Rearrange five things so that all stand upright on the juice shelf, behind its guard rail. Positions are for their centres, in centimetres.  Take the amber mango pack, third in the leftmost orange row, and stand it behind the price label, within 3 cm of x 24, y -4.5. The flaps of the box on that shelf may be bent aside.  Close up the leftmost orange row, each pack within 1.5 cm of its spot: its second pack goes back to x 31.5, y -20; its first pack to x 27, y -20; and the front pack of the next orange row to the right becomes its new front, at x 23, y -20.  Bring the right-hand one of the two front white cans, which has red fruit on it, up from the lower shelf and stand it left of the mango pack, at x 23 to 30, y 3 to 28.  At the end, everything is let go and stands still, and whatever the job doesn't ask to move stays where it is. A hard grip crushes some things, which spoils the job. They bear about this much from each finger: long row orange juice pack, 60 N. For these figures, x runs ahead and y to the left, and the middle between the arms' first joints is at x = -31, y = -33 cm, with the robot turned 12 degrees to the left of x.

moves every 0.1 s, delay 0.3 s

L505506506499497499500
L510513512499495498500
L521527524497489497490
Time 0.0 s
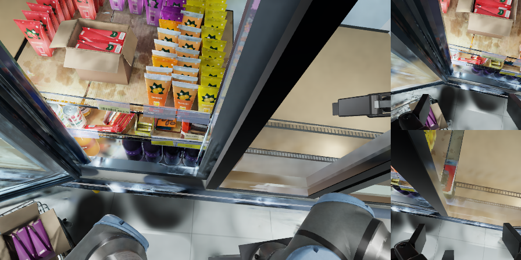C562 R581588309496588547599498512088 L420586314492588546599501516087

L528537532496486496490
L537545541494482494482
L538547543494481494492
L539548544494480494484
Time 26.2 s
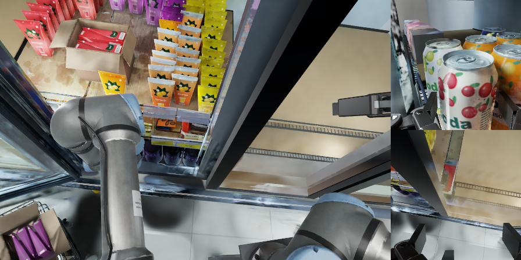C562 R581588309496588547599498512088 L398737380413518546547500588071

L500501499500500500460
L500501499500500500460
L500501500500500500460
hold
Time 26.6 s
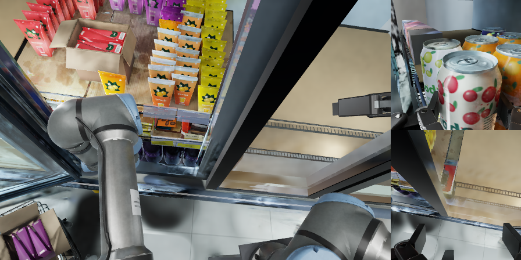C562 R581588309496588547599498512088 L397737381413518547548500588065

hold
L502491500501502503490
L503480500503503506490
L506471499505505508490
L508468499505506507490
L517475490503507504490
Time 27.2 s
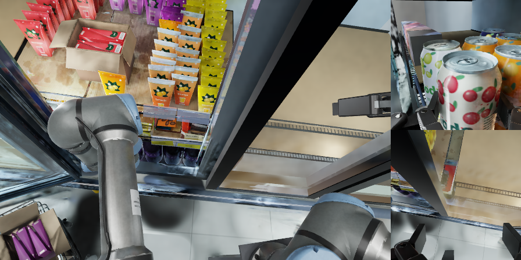C562 R581588309496588547599498512088 L397735381414516548549500587065

L524484482500507500490
L532492472498508497490
L534493469498510496490
L531493461497511495490
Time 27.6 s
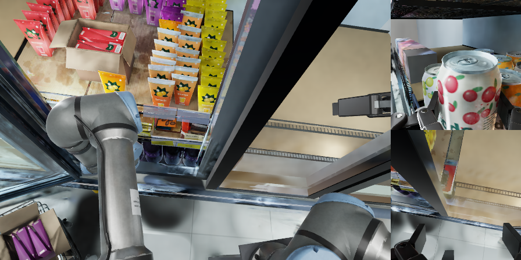C562 R581588309496588547599498512088 L401727378417508555555500583065

L526493457497512495490
L519482459497510496490
L515472465498509497490
L507449481500505499490
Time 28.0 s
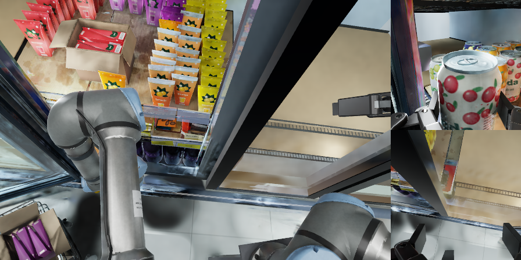C562 R581588309496588547599498512088 L413725365425515565565501576065

L502435493502503501490
L498423502503500502490
L498423501503500502490
L498422501502500502490
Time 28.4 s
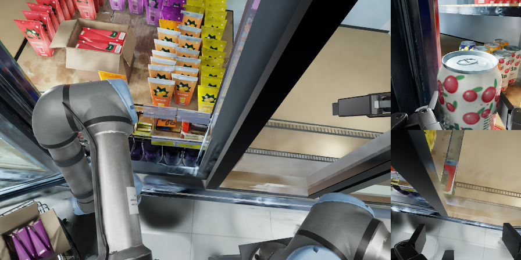C562 R581588309496588547599498512088 L418713354432519571573500569065

L499423501502500502490
L498427502502500502490
L498432501503500502490
L499451501
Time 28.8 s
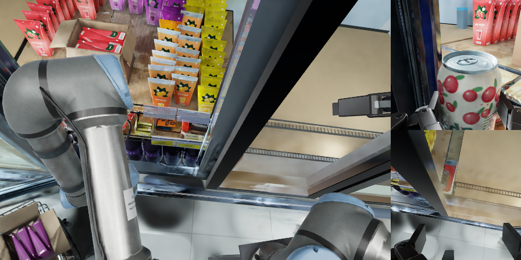C562 R581588309496588547599498512088 L417686354432515572573500569065

L500468500
L500487501
L500493500
L500498500
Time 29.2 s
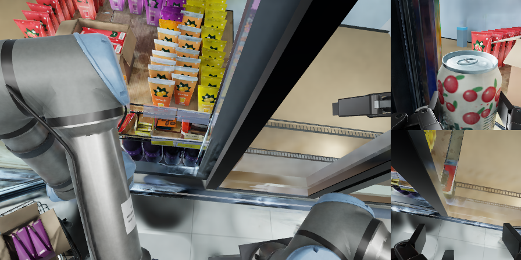C562 R581588309496588547599498512088 L417664355432513572573500568065

L500497500
L500497500
L500497500
hold
hold
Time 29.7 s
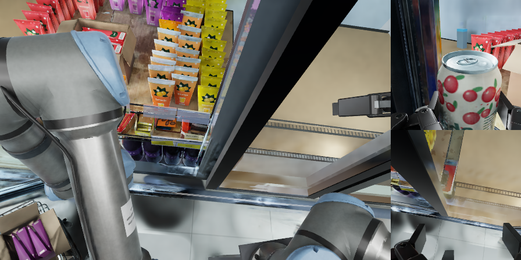C562 R581588309496588547599498512088 L417662355432513572573500568065

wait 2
L494500511501499501490
L489500521502498502490
L481501536503497503490
L477501542503496503490
L475502546502495503490
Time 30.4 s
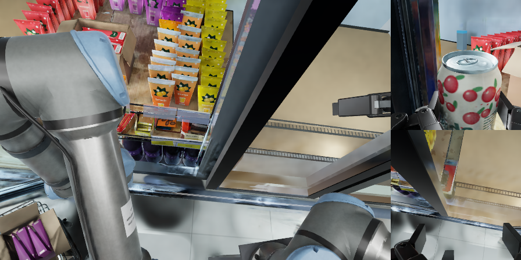C562 R581588309496588547599498512088 L416661357432511572573500569065

L476503543501495502490
L480506538500495500490
L483508533499496499490
L490517521497497496490
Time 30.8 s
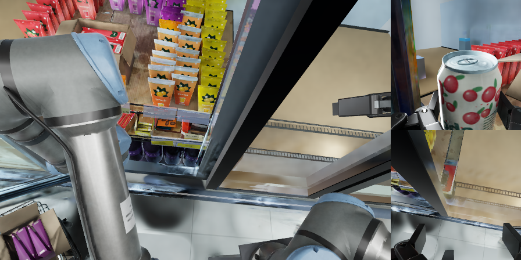C562 R581588309496588547599498512088 L408661372428506569569500573065

L495524511494499494490
L499527502494499493490
L500524501495500494490
L500518500497500497490
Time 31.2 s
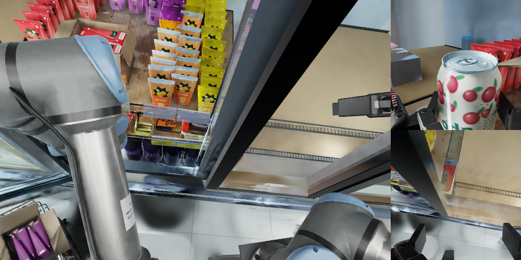C562 R581588309496588547599498512088 L402665383425509565565500576065

L500516500
L500510500499500500514
L500505500500500500512
L500502500500500500512
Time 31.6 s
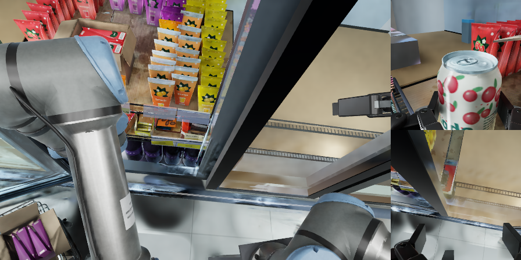C562 R581588309496588547599498512088 L402672383425517564565500576065

L500502500500500500508
L500502500
L500502500
hold
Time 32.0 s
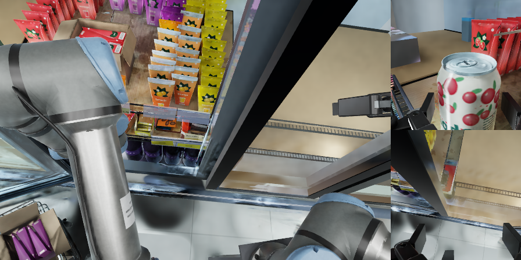C562 R581588309496588547599498512088 L402673383425517564565500576077

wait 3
L507499493
L514497487
L522494478
L525491476500501499500
L526489470500503499500
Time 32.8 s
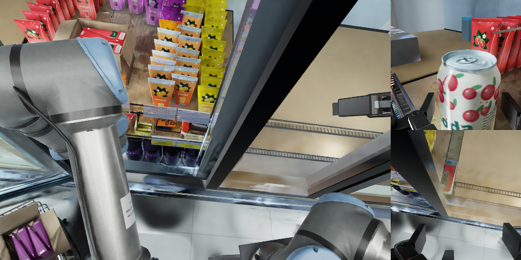C562 R581588309496588547599498512088 L404674382425517564565501576077

L525488468500505499500
L525487463499507499500
L526486462499507498500
L522487468499506499500
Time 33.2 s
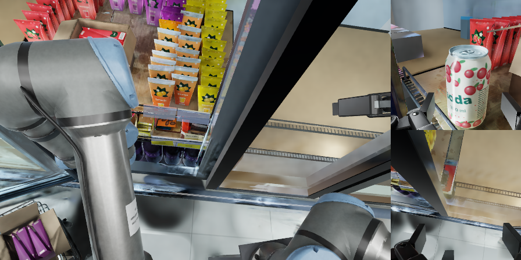C562 R581588309496588547599498512088 L412672372427518566567500574077

L517490476500505499500
L508495488
L503497495
hold
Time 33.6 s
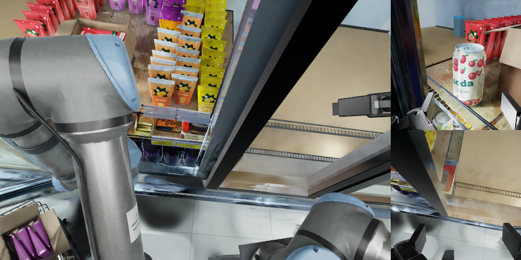C562 R581588309496588547599498512088 L421668360433521571573500569077

hold
hold
hold
hold
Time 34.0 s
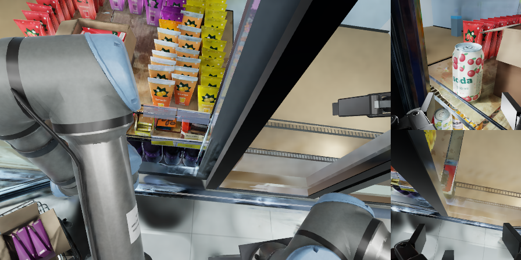C562 R581588309496588547599498512088 L423667358434521573574500567077

hold
hold
hold
hold
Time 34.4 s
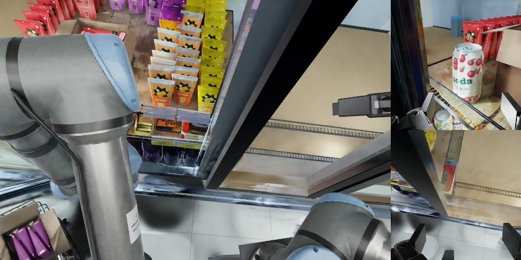C562 R581588309496588547599498512088 L422667358434521573574500567077

hold
hold
hold
hold
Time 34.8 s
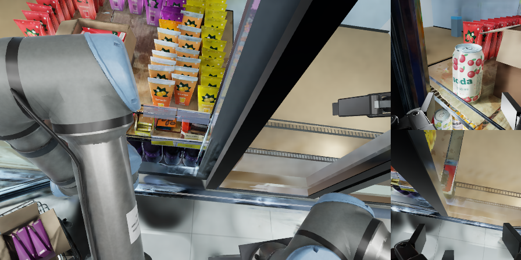C562 R581588309496588547599498512088 L422667358434521573574500567077

done
